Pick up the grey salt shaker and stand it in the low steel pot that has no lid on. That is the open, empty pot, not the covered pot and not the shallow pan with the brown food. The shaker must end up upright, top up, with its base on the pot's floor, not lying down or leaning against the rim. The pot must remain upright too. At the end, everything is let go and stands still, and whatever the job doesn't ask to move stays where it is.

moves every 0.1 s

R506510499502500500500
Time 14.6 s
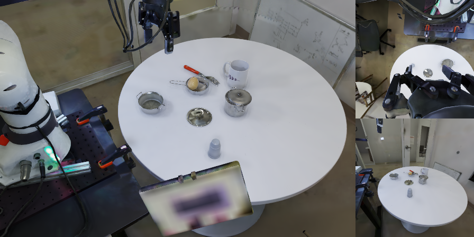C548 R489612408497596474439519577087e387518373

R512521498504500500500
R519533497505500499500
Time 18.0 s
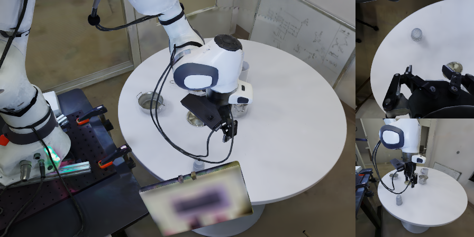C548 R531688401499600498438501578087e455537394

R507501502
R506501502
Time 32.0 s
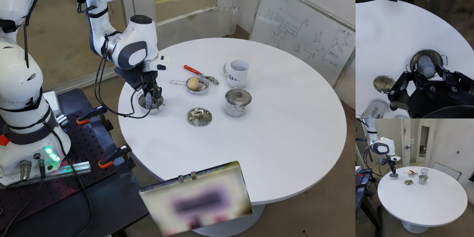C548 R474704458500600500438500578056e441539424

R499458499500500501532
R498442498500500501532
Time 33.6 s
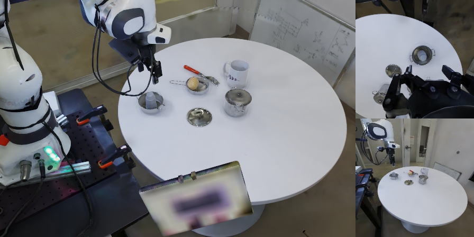C548 R474677458499600500437500578087e425523405

hold
hold
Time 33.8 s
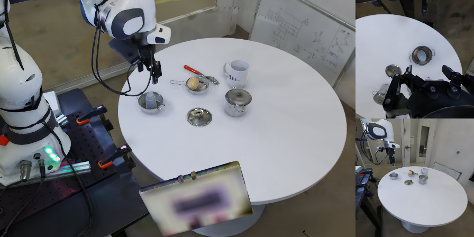C548 R474677458499600500437500578087e425523405

hold
hold
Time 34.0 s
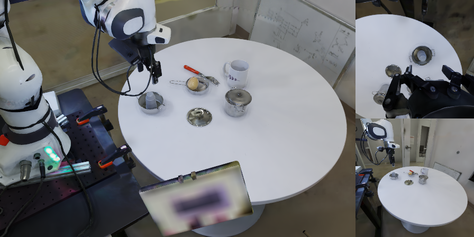C548 R474677458499600500437500578087e425523405

hold
hold
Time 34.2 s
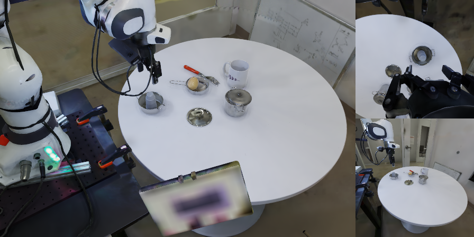C548 R474677458499600500437500578087e425523405

hold
hold
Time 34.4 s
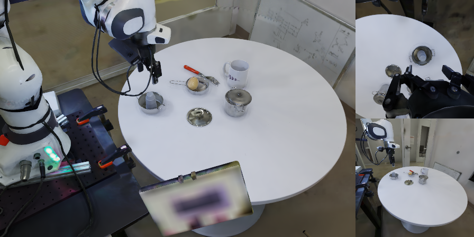C548 R474677458499600500437500578087e425523405

hold
hold
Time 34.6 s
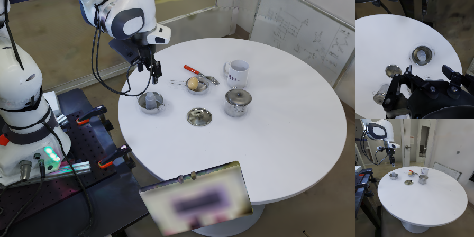C548 R474677458499600500437500578087e425523405

hold
hold
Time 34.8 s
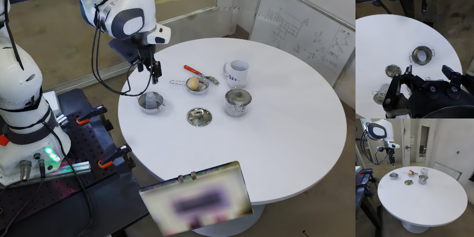C548 R474677458499600500437500578087e425523405

done
